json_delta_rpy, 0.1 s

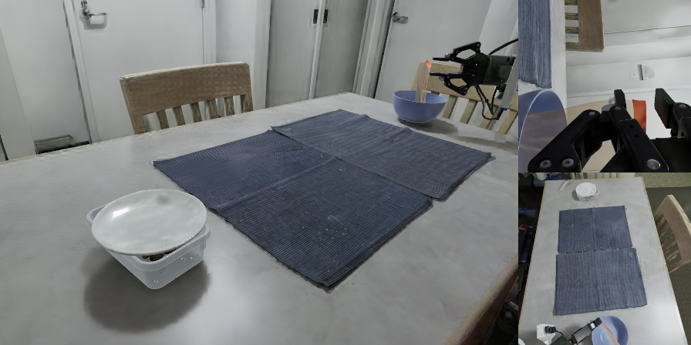R 592 -464 172, 84 54 -3, 5 -3 100, 34. Camera 188 513 314, 66 -59 -46, -65 -76 5

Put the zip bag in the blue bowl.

{"arm": {"position": {"x": -4.1, "y": 5.4, "z": 0.9}, "grip": 0.38}}
